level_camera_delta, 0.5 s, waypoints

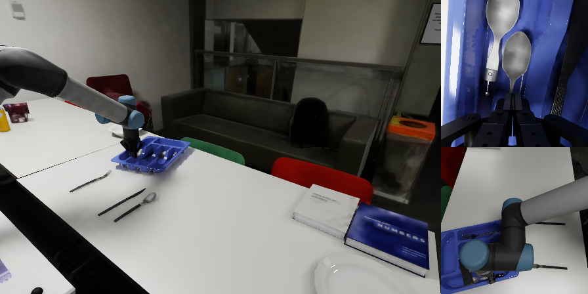R -431 588 1162, -1 100 0, 99 1 -16, 1. Camera 616, 1 41 91, 100 -3 0

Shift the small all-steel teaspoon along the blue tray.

R498488500500507500515
